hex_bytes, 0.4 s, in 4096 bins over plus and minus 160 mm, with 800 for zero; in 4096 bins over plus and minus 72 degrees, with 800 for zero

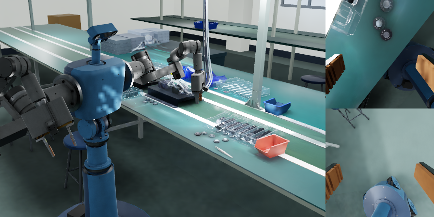R -321 512 1037, 43 87 -24, -87 33 -37, 68. L 196 622 1840, 5 100 -7, -33 -5 -94, 68. Base. Camera 815, 0 34 94, 100 0 0

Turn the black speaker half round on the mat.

800800800800800800000831882BD78417CF5D1000800800800
